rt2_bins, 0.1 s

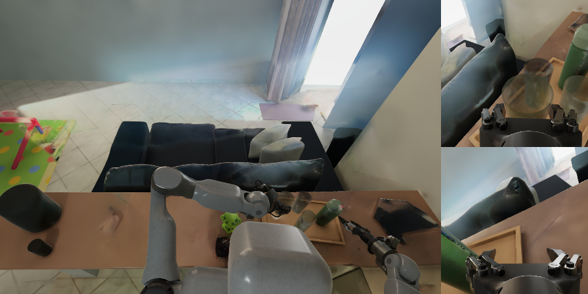R 438 -587 56, 82 21 -52, -2 -91 -41, 89. L 448 -246 172, 46 -62 -64, -80 -60 1, 69. Camera -48 57 1104, 66 3 -75, 8 -100 3

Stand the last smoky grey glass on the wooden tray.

0 128 128 128 128 128 128 1 128 128 125 128 128 128 175
